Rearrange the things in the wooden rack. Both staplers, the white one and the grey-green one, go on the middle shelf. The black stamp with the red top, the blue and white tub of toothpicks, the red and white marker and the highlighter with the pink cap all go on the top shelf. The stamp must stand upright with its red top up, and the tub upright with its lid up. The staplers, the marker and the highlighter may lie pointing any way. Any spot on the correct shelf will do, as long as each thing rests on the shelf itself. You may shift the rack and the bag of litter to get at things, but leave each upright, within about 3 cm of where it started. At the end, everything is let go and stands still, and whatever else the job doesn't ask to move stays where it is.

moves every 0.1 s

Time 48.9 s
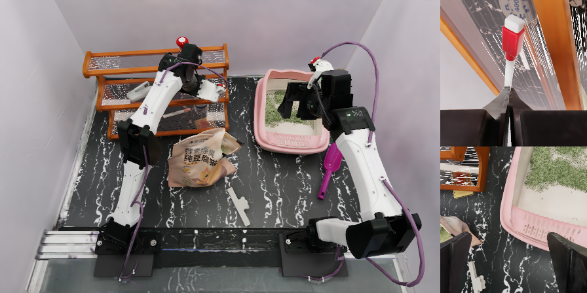C560 R556671382473558577596523516087 L469699428508589545469545417000

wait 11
L506502493497507500500
L511506485493514500500
L516511486492519501523
L518512488492521503523
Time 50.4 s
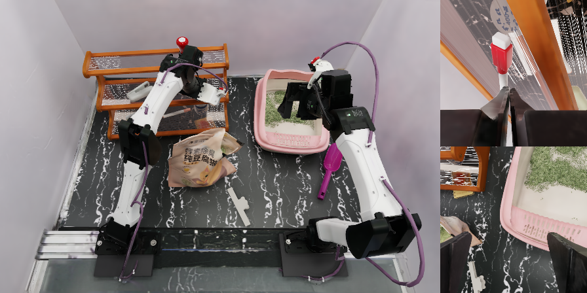C560 R556671382473558577596523516087 L471701427511590541464542417002

L513499496498517503520
L508491503502513503500
L504493506503509502500
L501498504501506502500
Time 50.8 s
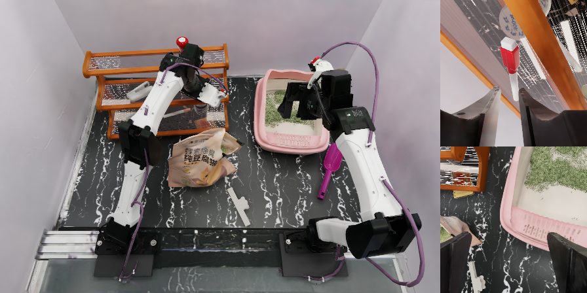C560 R556671382473558577596523516087 L474698426516590541453544423022

L500505502499504502500
L500505502499503502500
L500505501499503502500
L500505501499502502500
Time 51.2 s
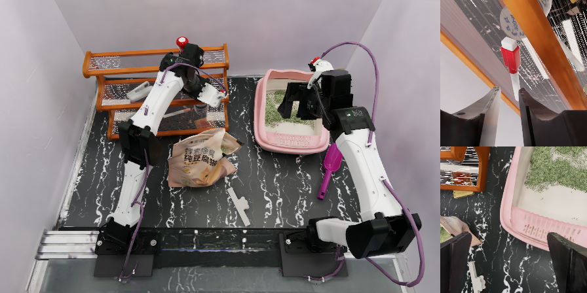C560 R556671382473558577596523516087 L474698426516590541451544424022

L499506501
L499505501
L499504500
L499501499
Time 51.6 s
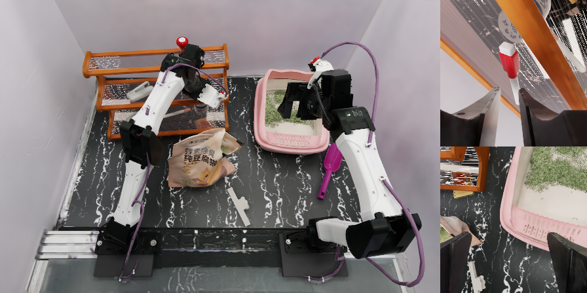C560 R556671382473558577596523516087 L474700427516590540450542425022

hold
L498499499
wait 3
L502496501502501497500
L504493502504501495500
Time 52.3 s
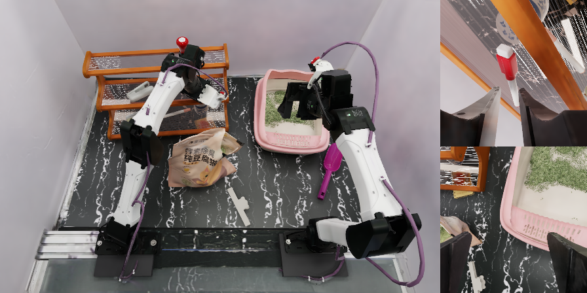C560 R556671382473558577596523516087 L474700427515591540450542424022

L504499503503501496500
L505498504503501496500
L505496503503501497492
L503495501502501497492
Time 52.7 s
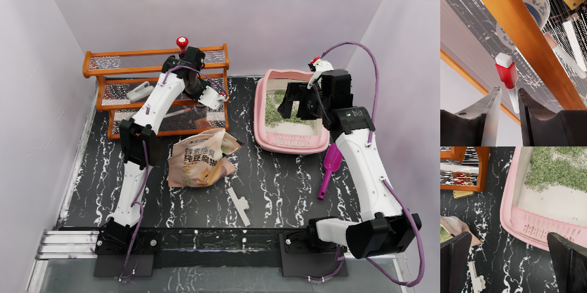C560 R556671382473558577596523516087 L475702427517590540449543425021

L502496499502501498490
L502496498
L502501497500500499495
L502505498498500500500
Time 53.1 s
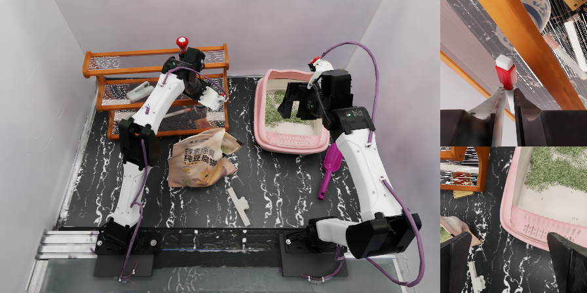C560 R556671382473558577596523516087 L475703427517590541449543426011

L501500498499500499500
L499495498500500498500
L499495498500500499495
L500495497500500499495
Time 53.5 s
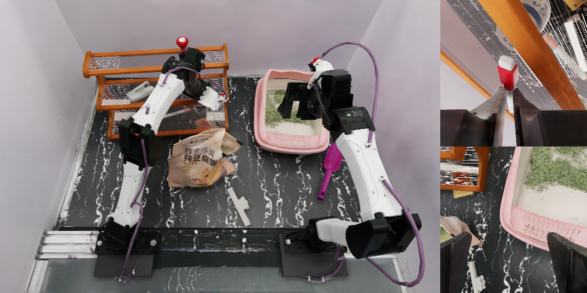C560 R556671382473558577596523516087 L475703427517590541449543426009

L500496495498500499493
L499498493497500500492
L498497493496500500492
L499495495496500500492
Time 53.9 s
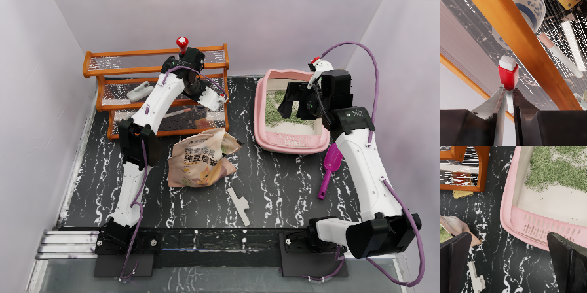C560 R556671382473558577596523516087 L475702426517591539449542425009

L499490495499500500492
L498490494500500499492
L498497492
L498494493
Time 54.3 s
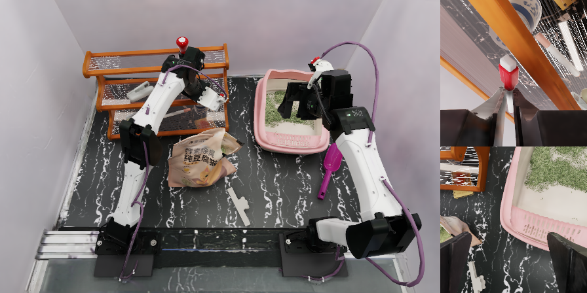C560 R556671382473558577596523516087 L475702425516591537449540424009

L499486496
L499486496
L499486497
L500487497
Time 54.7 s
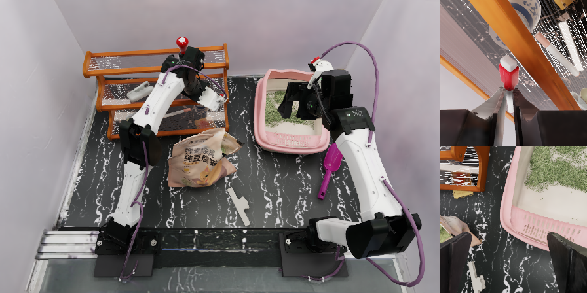C560 R556671382473558577596523516087 L475702425516591537449540424009

L500487497
L500490498
L500494499
hold
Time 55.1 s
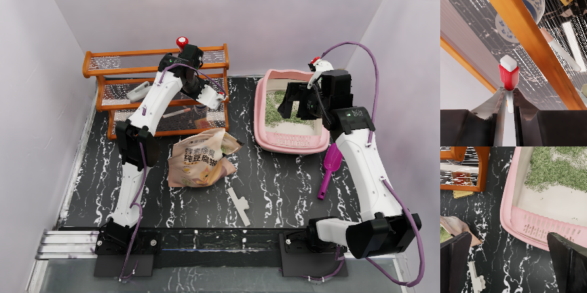C560 R556671382473558577596523516087 L474698424518590539449543425009

L500504501
L500505501
L500504501
L500504501
L500503501
L500502502
L500502502
L500502502
L500502502
L500497498502498500492
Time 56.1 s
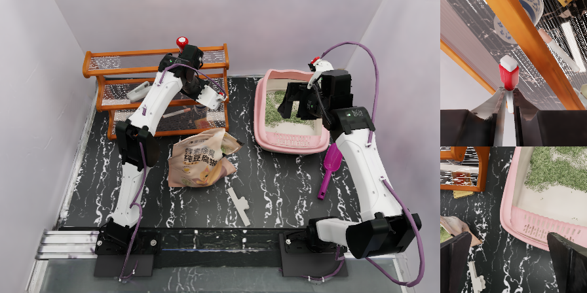C560 R556671382473558577596523516087 L474698424518590539449542425009

L501492493504495499492
L499485482504491498492
L495471473506487497492
L489452465510483496492
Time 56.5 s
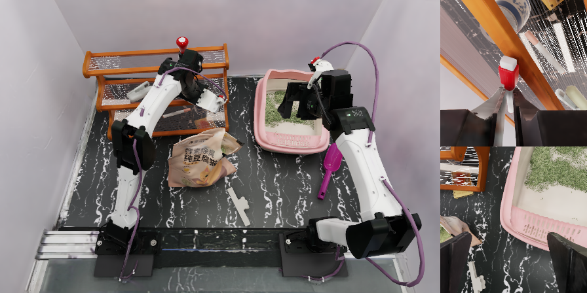C560 R556671382473558577596523516087 L473699419515591539455541421009

L484445459513480497492
L468436466517479499492
L455430476520478501492
L451422494523478499492
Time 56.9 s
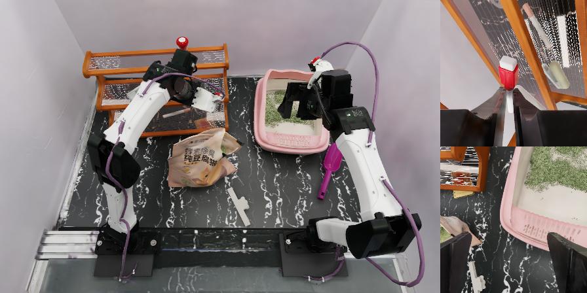C560 R556671382473558577596523516087 L466681407511584553469553421009

L453418506526479497492
L457437526523482495492
L463451541521485495492
L468466555517489494492
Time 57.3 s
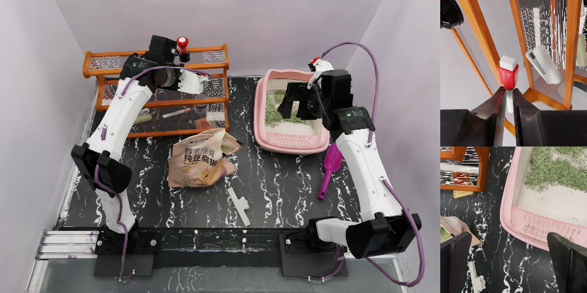C560 R556671382473558577596523516087 L454663412505572569485569429009

L472479565513492494492
L478497566509495496492
L484509560506497499492
L492507538505499500492
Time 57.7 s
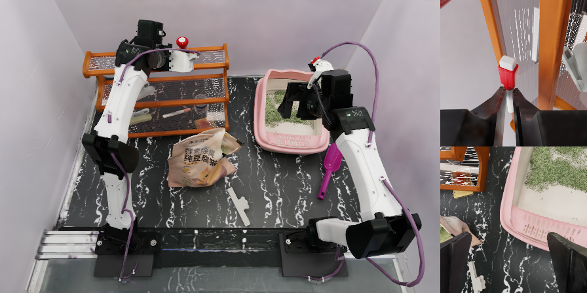C560 R556671382473558577596523516087 L446662429502567575494575434009

L497496523508501500492
L502499508506502501492
L505506502503502502492
L503501499503502502514
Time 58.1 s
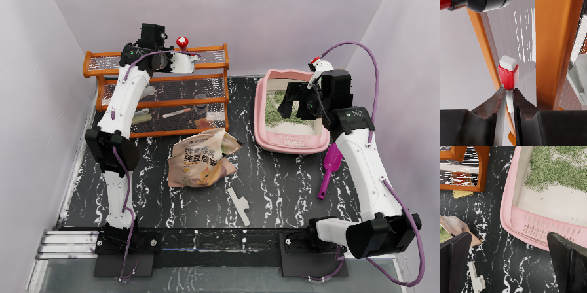C560 R556671382473558577596523516087 L445668433502567575494575434009

L503493499504501501514
L500493499503501501513
L500497498
L500498498
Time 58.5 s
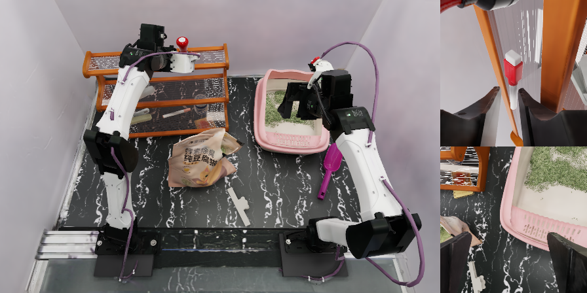C560 R556671382473558577596523516087 L446667434503565576494576436021

L501497498
L501498498
L499498498
L499498498
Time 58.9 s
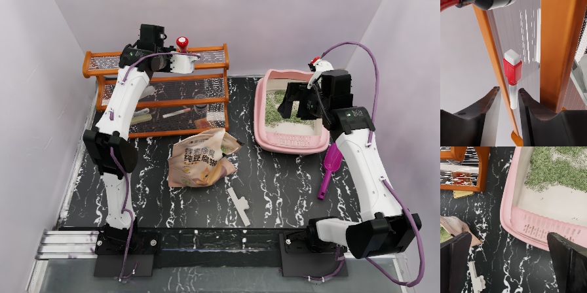C560 R556671382473558577596523516087 L445667433503565576493576436021

L499498499
L500498500
L500498500
L500498500
L500498500
L500498500
L500498500
L500498500
L500498500
L500498500
L500498500
L500496498498499500492
L501493496497498500492
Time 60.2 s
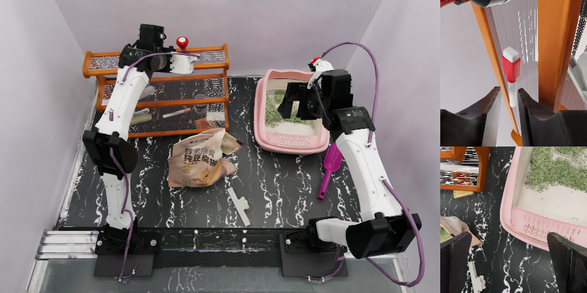C560 R556671382473558577596523516087 L445665432503565576492576436017

L495475489506492493487
L489469483514486486490
L482485472517481476491
L478481464525477468500
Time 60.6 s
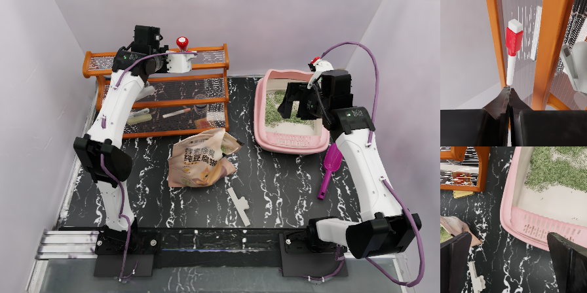C560 R556671382473558577596523516087 L442662424500561579506579439000

L475490466531475460500
L475502474533475456500
L473524485531478453500
L473540492528481452500
